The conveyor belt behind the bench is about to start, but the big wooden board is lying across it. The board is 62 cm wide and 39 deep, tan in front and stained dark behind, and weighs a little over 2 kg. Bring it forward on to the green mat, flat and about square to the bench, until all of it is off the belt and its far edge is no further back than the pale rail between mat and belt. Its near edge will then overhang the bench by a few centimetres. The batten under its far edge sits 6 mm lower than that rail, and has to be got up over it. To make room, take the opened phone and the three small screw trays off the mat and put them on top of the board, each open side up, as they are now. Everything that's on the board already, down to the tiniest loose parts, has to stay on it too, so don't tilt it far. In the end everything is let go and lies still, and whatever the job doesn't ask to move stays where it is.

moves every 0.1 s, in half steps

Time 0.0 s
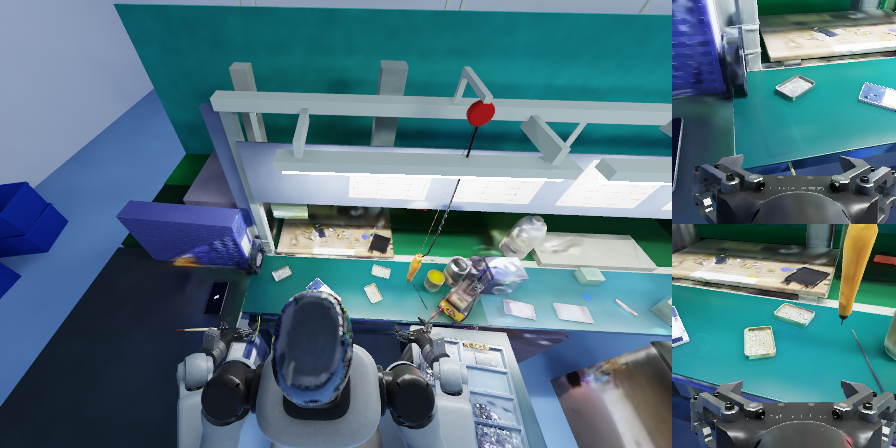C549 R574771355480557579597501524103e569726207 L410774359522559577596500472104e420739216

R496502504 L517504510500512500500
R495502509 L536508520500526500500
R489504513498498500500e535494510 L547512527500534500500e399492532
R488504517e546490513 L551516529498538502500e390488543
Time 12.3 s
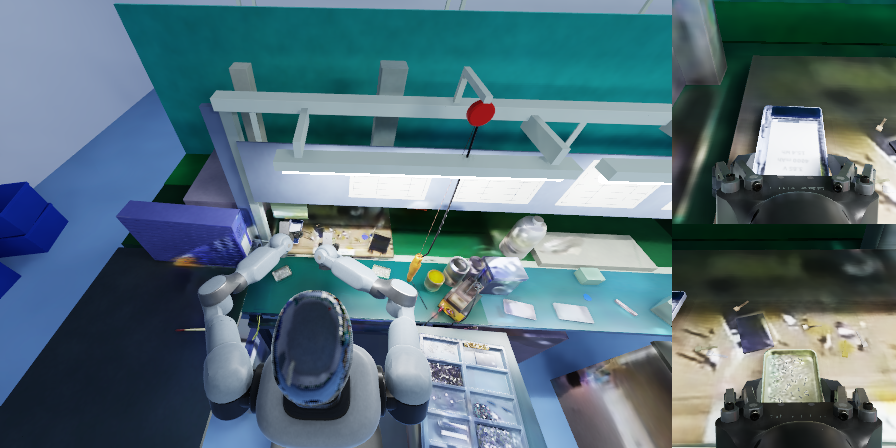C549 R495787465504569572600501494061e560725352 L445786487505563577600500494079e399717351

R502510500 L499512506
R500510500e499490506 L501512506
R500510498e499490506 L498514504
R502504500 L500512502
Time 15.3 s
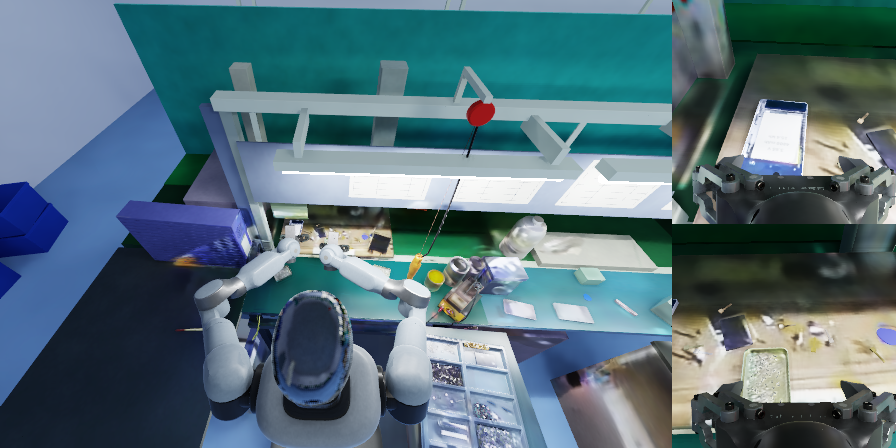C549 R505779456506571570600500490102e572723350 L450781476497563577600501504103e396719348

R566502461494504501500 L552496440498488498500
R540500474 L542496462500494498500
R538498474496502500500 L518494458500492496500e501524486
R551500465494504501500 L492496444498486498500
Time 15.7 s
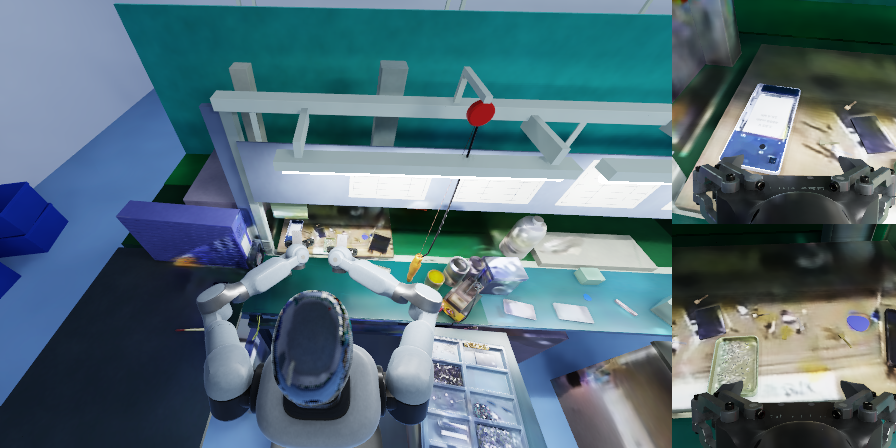C549 R515779450508574567599501488102e581723346 L454781466491564576599501512103e397723346

R571500463494508501500 L497498432500486498500
R542500474 L505496455500492498500
R538500474496502500500 L495498454500492498500
R551500467494504501500 L478494446500486498500
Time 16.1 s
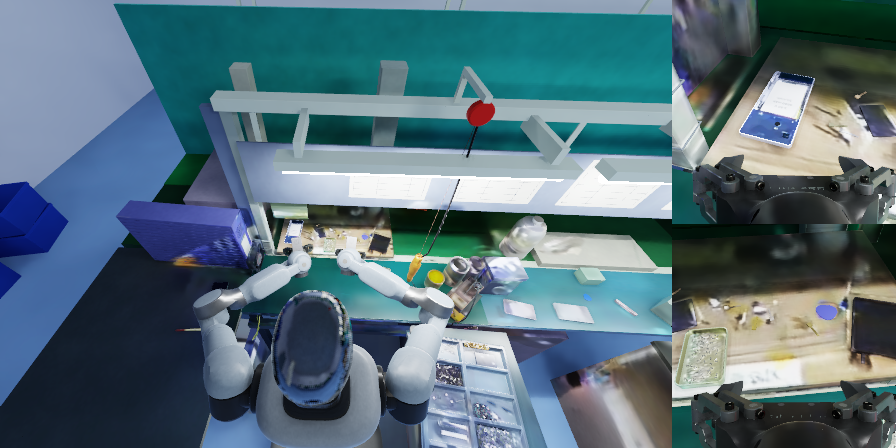C549 R525779444510576564599501484102e589722341 L452780455484564575598500520103e394726342

R571500463494506501500 L475500434498486498500e482528466
R542498474 L490498459500492498500e492522477
R542500474496502500500 L488500457500492498500
R549500465496504500500 L478498446500486498500
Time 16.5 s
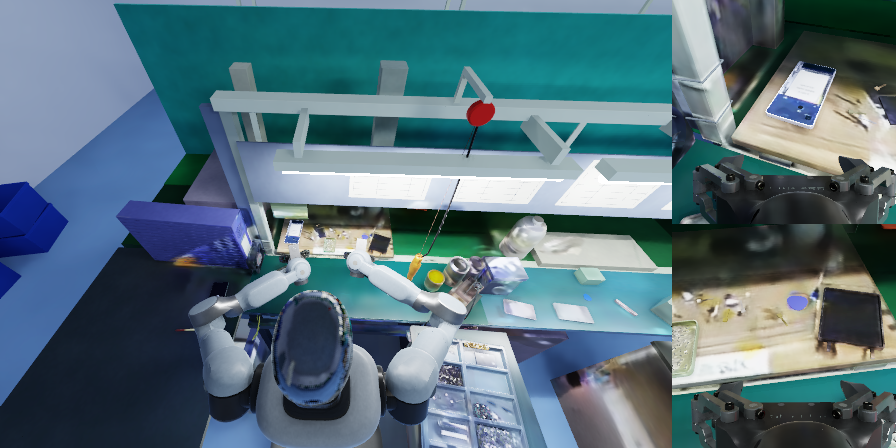C549 R535779439511578562598501481102e597720336 L447780445478565573596500529103e391729337

R571498463496506498500 L477500434498486498500
R540500474e534476480 L490498457498492498500
R542500474496504500500e534474480 L486498459500490498500
R551500467494504501500 L476500446500486498500
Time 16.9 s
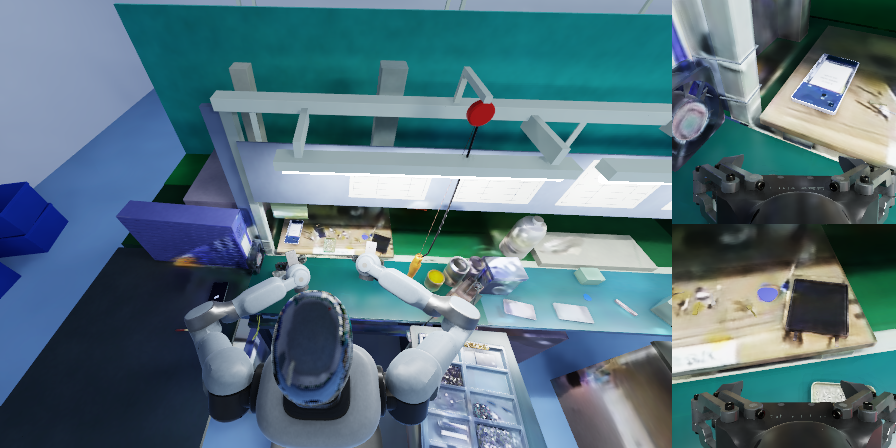C549 R545779432513580559597501478102e604717330 L443780434472566570593500537103e388731334

R569500463494506501500 L475504434498486498500
R544500475 L488500459500492498500e494514479
R528514477496502500500 L493512471500492498500e492494497
R522526476496502500500 L491524471500490500500
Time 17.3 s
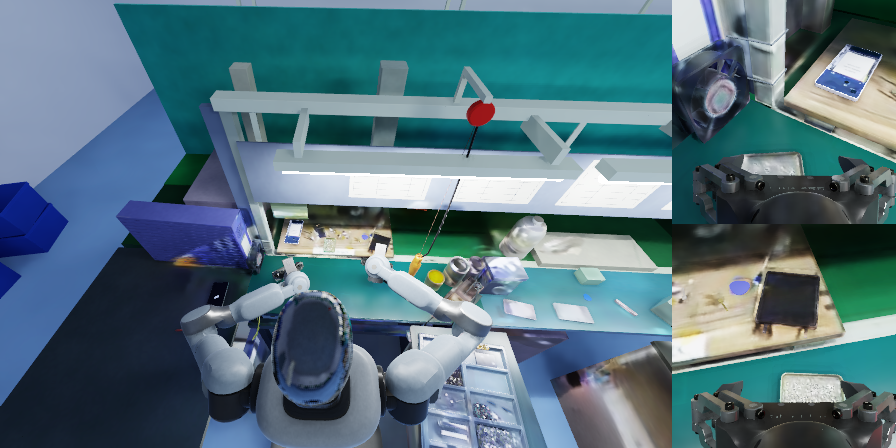C549 R554780428514581556597500475102e610714325 L440783425468567567590499545103e385729332

R528530475496504500500 L489522473500492502500
R524526479 L488510483500494502500
R518520482498502500500 L492512485
R513514487 L495508490500498502500
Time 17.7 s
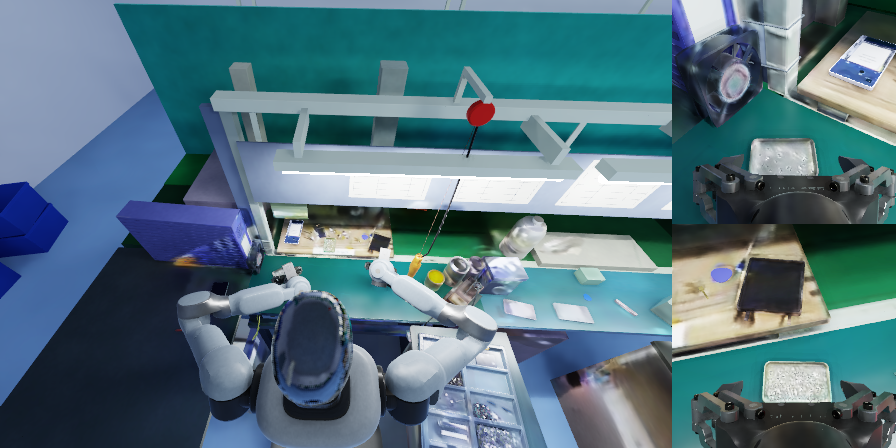C549 R558784424515582555596500473102e612714321 L438786421464567565588500548103e383717339

R505514491e504490500 L497512492500496500500e506476518
R503516494498502500500e502492502 L500508498
R505516493 L500510500
R506514495 L500510498500498500500
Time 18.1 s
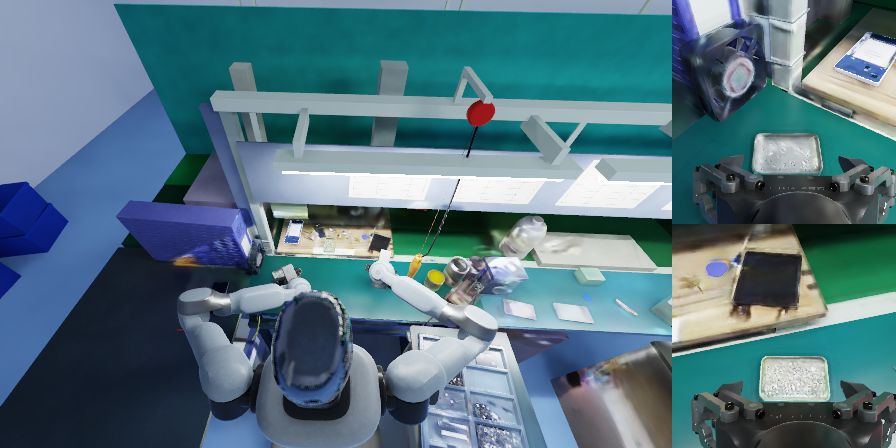C549 R559786423515583554596501472102e612713321 L437788420463567564587500550103e384714341

R503516494 L502512498500496500500e509490513
R504516496498500500500 L502512496e510486517
R504512496 L500506500
R504508498
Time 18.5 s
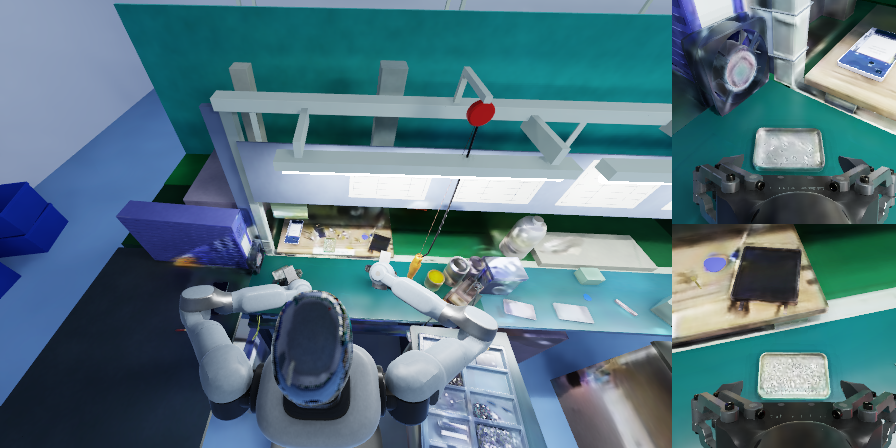C549 R559788423515583554596501472102e612714321 L437790419462567564586500551103e385713343

R502506498
R502506498
R502506498
R502506498
hold
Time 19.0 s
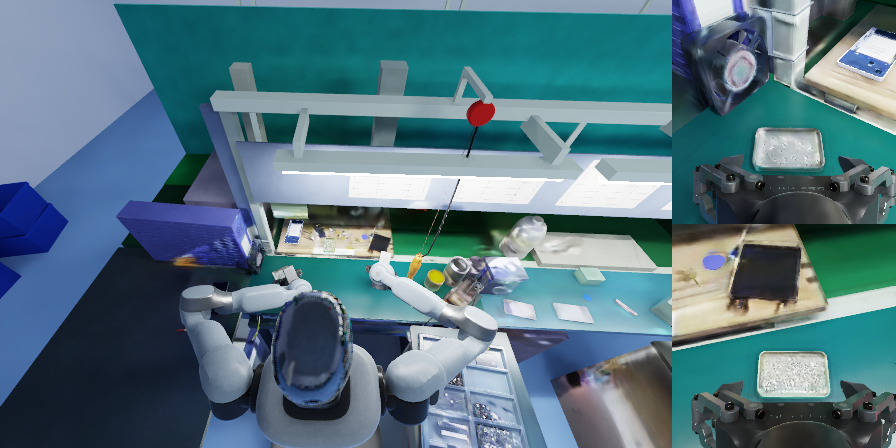C549 R559788422515583554596501472102e612714321 L438790419462567564586500551103e385713343

hold
hold
R502510504 L495508507
R505520510 L491516513
R505528514 L486524516
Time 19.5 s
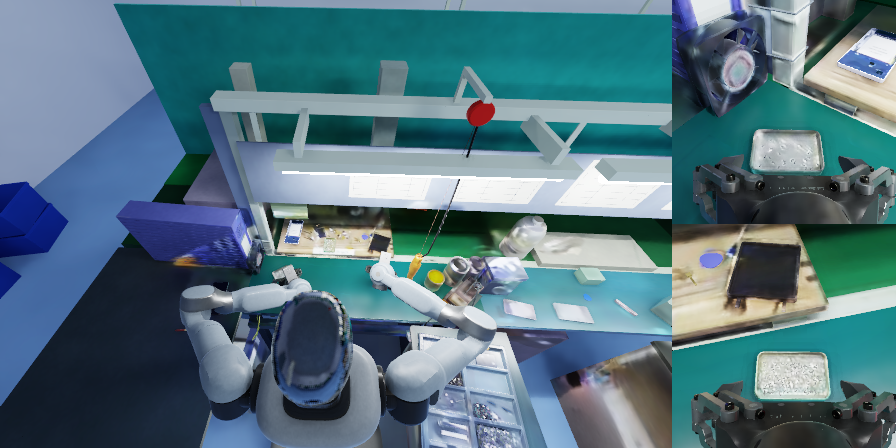C549 R560791424515583554596501472102e612715321 L437792422463567564586499551103e385713343

R506530516 L484528516
R506532516 L484528518e505492508
R507532513 L484526518e505488510
R505528512 L486516518
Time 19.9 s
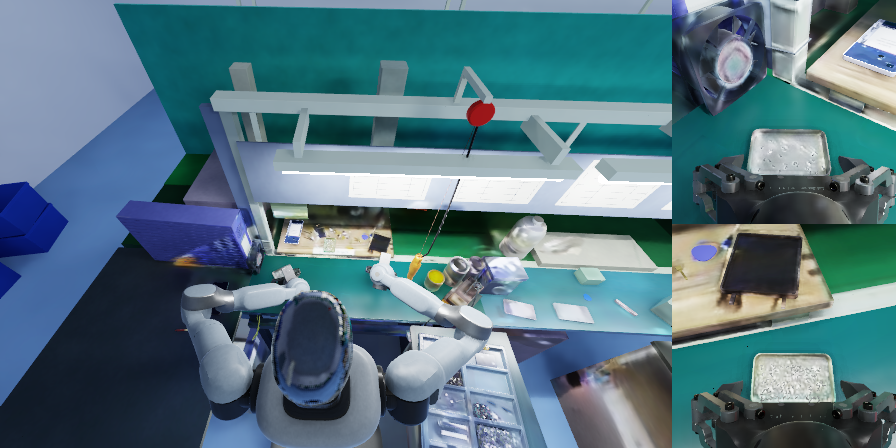C549 R561797427515583554596501472102e610717322 L434797425463567564586500551103e386713344

R505524512 L487516513
R501514508498502500460 L493512507500500500460
R500504502498502498460 L496506500500500500460
R498498500500500500460 L498502498500500500460
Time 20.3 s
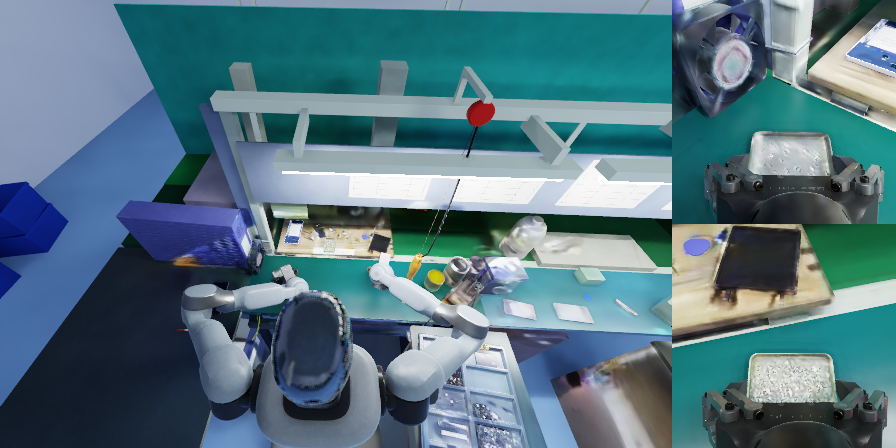C549 R561799428516583553596500471090e609718323 L433798427463567564586499551089e386713344

R498498502500500500460 L498502498500500502460
R500498502500500500460 L498502498500500502460
R500498500500500500460 L500502498498500500460
R498482502 L500486500
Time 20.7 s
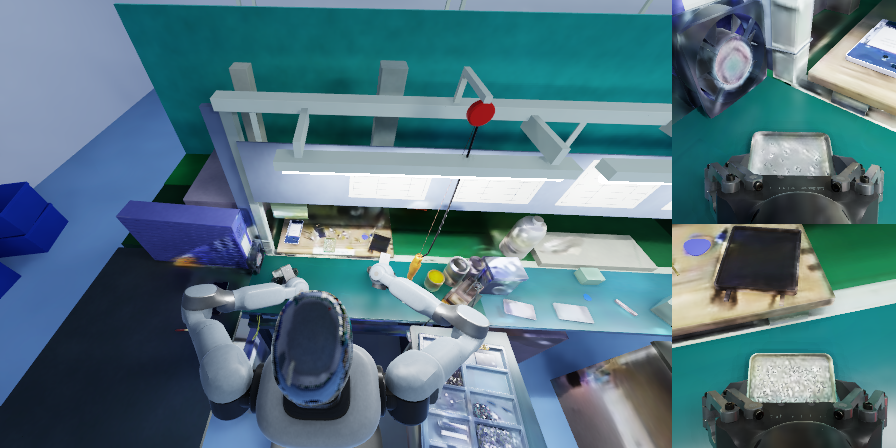C549 R561799428516584552596500471090e609717324 L433798426462567564586500551089e386713344

R498466504 L498470502
R501440510 L501442508
R501428510 L503426512
R501436510e506490499 L505436512e493460509
